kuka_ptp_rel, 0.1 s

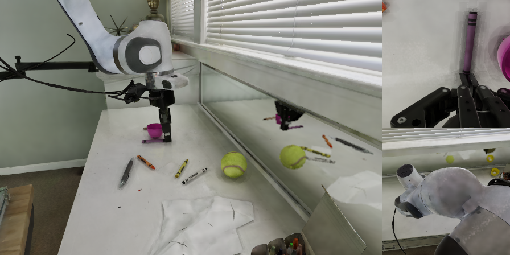R joints 24 20 -2 -126 -6 149 47, 536 211 16, 8 -3 -100, 33 95 0, 7. Camera 286 -483 344, 40 84 -37, 90 -43 0

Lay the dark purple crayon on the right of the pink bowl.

PTP_REL {A1 0.00, A2 0.02, A3 0.00, A4 0.05, A5 -0.01, A6 -0.03, A7 0.01}
GRIP(0.2)
